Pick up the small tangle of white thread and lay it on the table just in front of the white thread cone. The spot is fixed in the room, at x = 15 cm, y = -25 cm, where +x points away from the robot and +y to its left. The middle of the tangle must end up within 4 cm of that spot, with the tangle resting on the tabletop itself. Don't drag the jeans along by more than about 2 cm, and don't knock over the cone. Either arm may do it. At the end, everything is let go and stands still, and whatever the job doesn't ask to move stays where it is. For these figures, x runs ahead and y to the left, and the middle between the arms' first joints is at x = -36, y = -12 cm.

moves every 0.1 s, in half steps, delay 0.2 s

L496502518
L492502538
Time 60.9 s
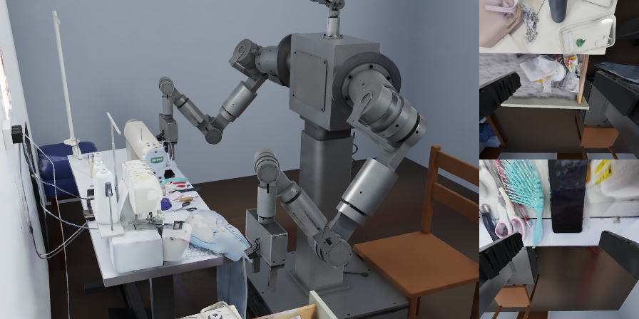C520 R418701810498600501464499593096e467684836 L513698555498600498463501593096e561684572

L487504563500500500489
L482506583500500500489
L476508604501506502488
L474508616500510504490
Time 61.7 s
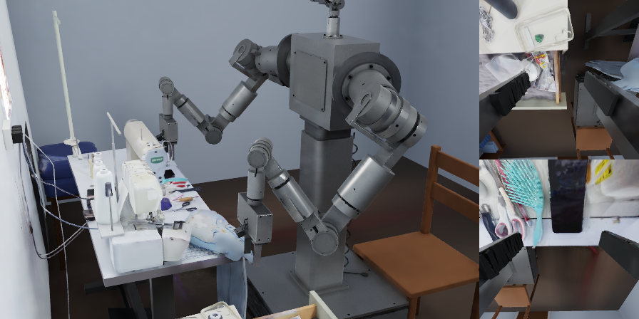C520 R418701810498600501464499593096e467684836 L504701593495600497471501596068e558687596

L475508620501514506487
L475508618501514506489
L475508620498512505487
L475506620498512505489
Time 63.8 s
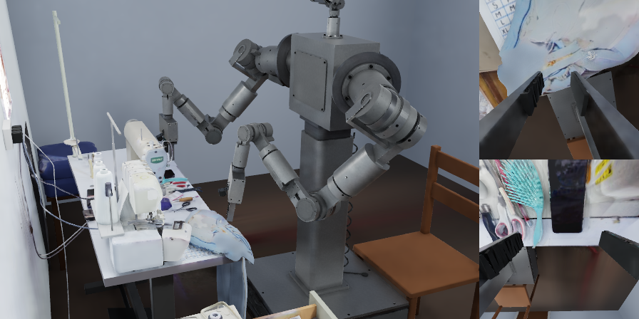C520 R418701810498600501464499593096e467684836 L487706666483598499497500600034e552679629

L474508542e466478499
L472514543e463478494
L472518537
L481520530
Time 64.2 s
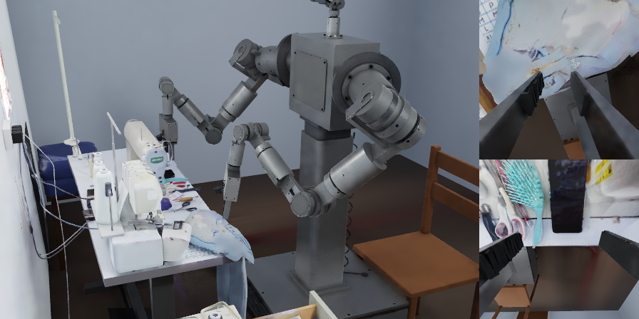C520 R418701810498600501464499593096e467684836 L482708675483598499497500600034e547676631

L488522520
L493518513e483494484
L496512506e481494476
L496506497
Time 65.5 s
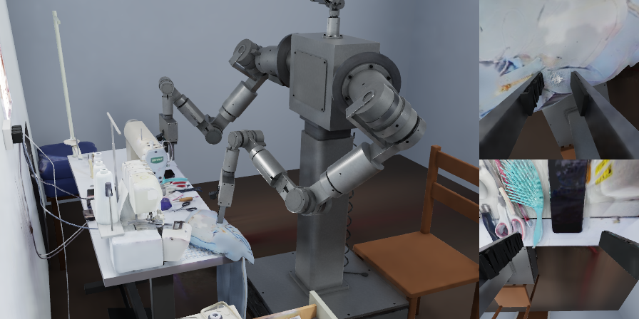C520 R418701810498600501464499593096e467684836 L479717681483598500497500600034e543673629

L500504500500502500493
L500500500500502500493
L500500500500500500486
L500500500500500500486
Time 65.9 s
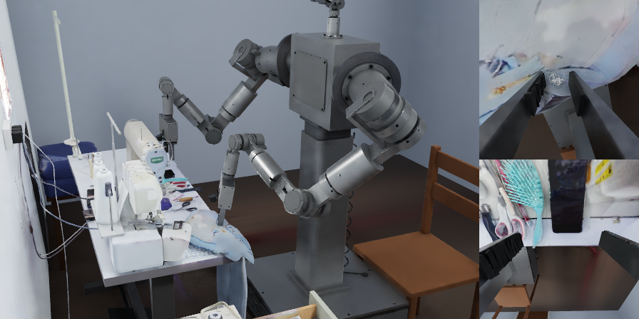C520 R418701810498600501464499593096e467684836 L479718681483598499497500600028e542673626

L500500500500500500488
L500500500500500500490
L500500500500500500492
L500500500500500500495
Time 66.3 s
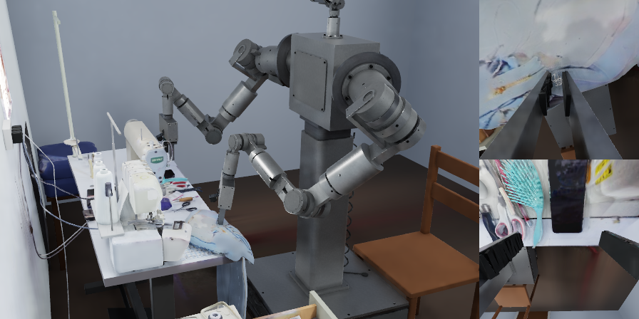C520 R418701810498600501464499593096e467684836 L479718681483598499497500600013e542673626

L500500500500500500495
L500492500
L500484500
L498472501
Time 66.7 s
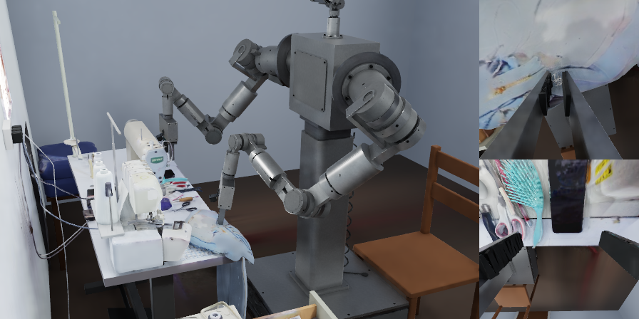C520 R418701810498600501464499593096e467684836 L479718681483598499497500600013e541673626

L496462502e471480492
L493468504e470478489
L489476501
L496488500
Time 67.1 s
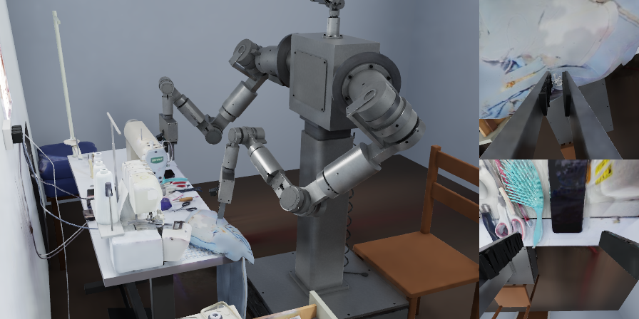C520 R418701810498600501464499593096e467684836 L479712681483599500497500600013e539671626

hold
hold
hold
L484500508499500503490
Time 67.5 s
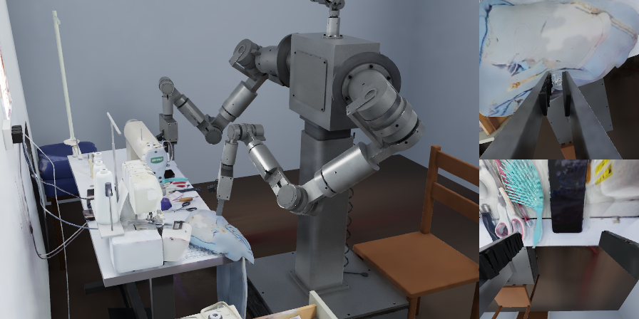C520 R418701810498600501464499593096e467684836 L478710681483598499497500600013e537669626

L468500516499500507490
L446498527499500512490
L428500534499500512490
L413498542499500516490e459448521
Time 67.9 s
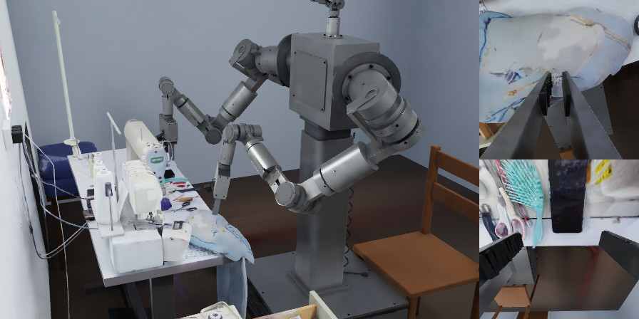C520 R418701810498600501464499593096e467684836 L473710684479598499497500600012e535666627

L401496548498500519490e457440526
L396500543498500519490
L398502547498500519490
L419520539497500517490
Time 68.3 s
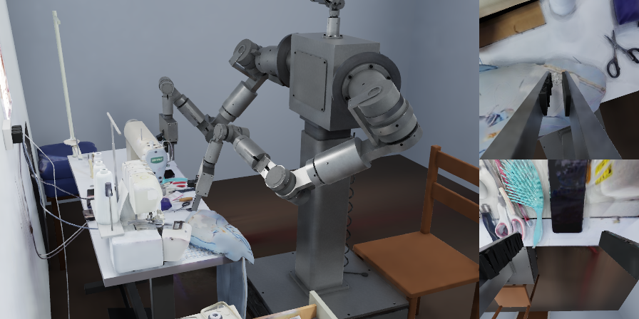C520 R418701810498600501464499593096e467684836 L452710694467594499497500600012e528656634

L433534532499500516490
L460544518499500507490e498458541
L479544511e486450525
L481530498
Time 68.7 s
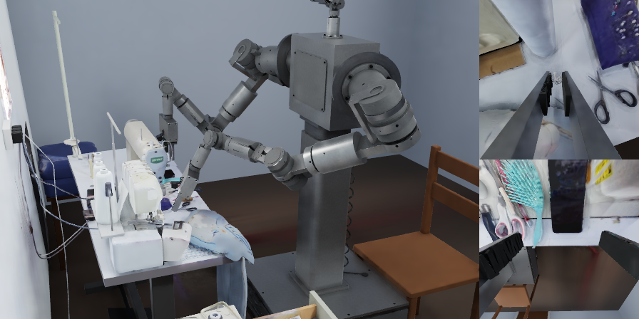C520 R418701810498600501464499593096e467684836 L435716702456590499497499600012e527646646

L487516493496500504490
L496514500
L497508499
L499504498
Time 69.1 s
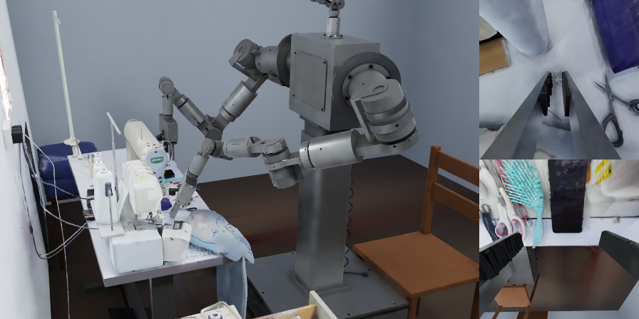C520 R418701810498600501464499593096e467684836 L433723703455589499497500600012e525639650

hold
hold
hold
L500500500500500500525
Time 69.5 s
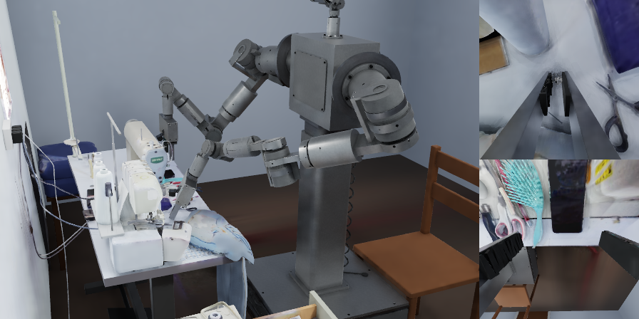C520 R418701810498600501464499593096e467684836 L433724703455589498497500600012e525638651

L500500500500500500525
L500500500500500500509
hold
hold
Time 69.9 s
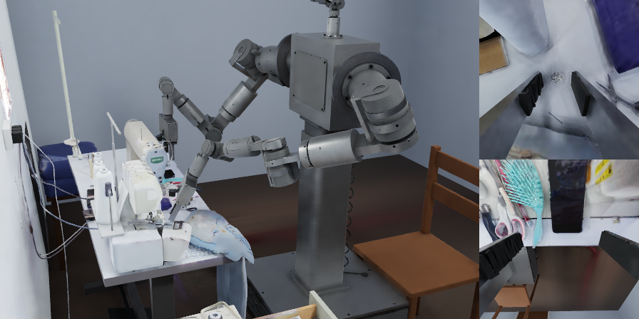C520 R418701810498600501464499593096e467684836 L433724703455589498497500600036e524637650

hold
L500484500
L500470500
L504452500
L513436500
L517430503e459464449
